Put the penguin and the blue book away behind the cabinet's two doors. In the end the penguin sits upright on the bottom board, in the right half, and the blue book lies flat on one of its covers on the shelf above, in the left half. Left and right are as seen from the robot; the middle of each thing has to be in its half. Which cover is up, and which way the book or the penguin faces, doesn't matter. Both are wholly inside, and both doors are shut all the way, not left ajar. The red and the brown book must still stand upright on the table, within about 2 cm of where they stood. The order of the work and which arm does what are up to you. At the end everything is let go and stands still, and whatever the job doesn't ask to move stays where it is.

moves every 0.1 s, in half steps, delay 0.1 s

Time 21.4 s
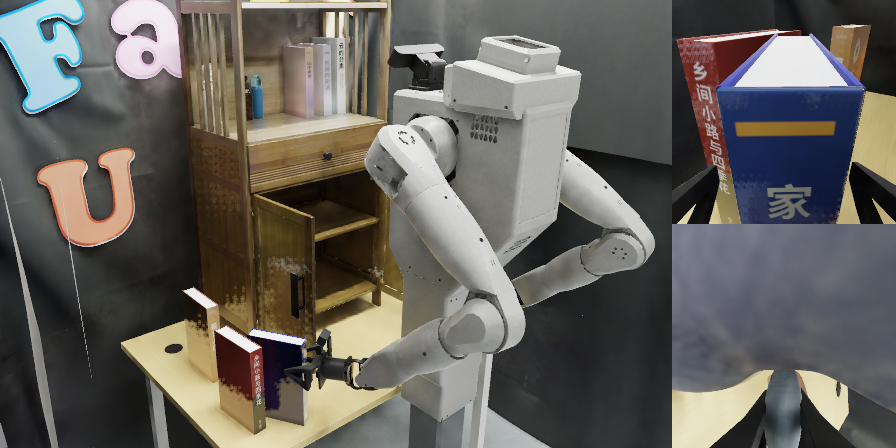C520 R597736688415543531473415545016e684643598 L471719588405504530530500595081e584647516

R434470482503508505500 L499536504500504494500e503516518
R455482486 L499526502
R454480490500504503500e454510464 L497524500498500496500
R448472500502508501500e447512461 L497530500498502496500
R431458507503512505500 L497538500497504495500
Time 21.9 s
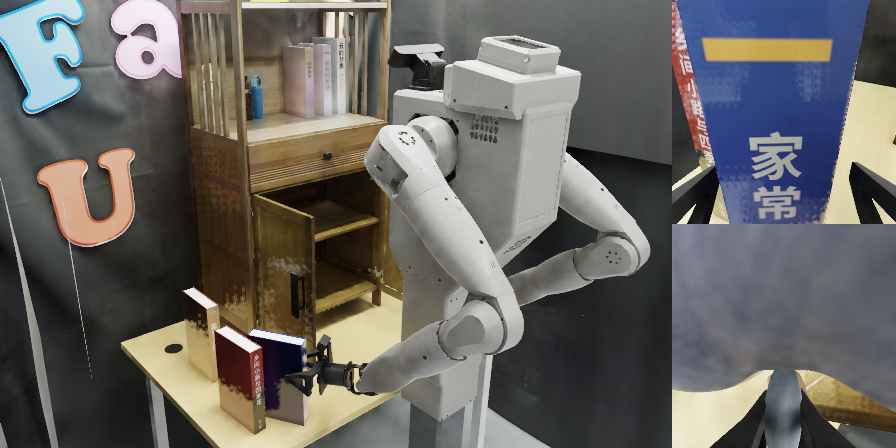C520 R587731686416541536476414544016e678644592 L472726589406507532532499595081e584648518

R449472499502506507500 L496524502
R455476504502506504500 L496508502e507508514
R451472511503510503500 L497502503e513506516
R436460514502512504500
R450470507500508506500e495508506
